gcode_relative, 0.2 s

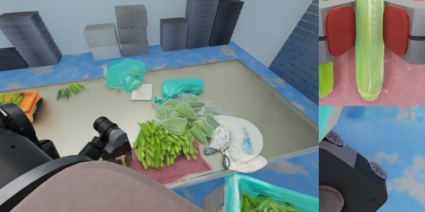R 144 -562 67, 0 0 -100, -79 -61 0, 106. L 214 383 10, 0 0 -100, 77 -64 0, 19. Base. Head 30 48. Camera 66 41 860, 57 34 -75, 51 -86 -1

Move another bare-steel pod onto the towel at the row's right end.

T1 G91 G1 X0.0 Y0.0 Z0.0 A0.0 B0.0 C0.0 S105.8
T2 G91 G1 X-0.7 Y0.3 Z0.6 A0.0 B0.0 C0.0 S27.6
